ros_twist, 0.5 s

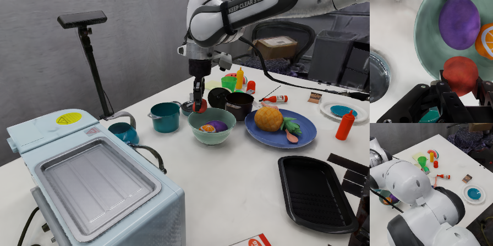R 759 6 121, -6 10 -99, -54 84 12, 34. Camera 312 576 512, 57 -62 -54, -75 -66 -3

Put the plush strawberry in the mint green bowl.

twist: {linear: {x: -0.005, y: 0.014, z: -0.048}, angular: {x: -0.01, y: 0.01, z: 0.03}}
gripper: {position: 0.000}
